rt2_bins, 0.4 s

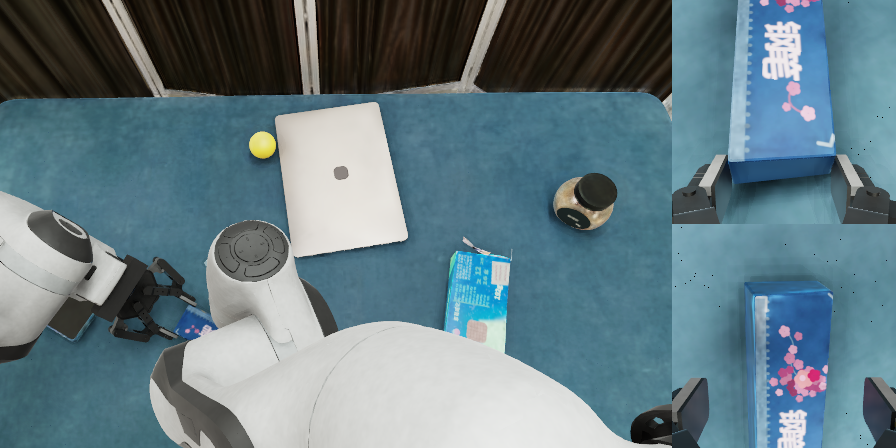R 272 116 102, -10 18 -98, -93 33 16, 74. L 307 248 29, -18 -59 -79, -93 37 -6, 49. Camera 160 -38 866, 37 4 -93, 9 -100 -1

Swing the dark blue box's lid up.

0 126 139 122 129 130 126 33 128 128 125 128 128 128 227
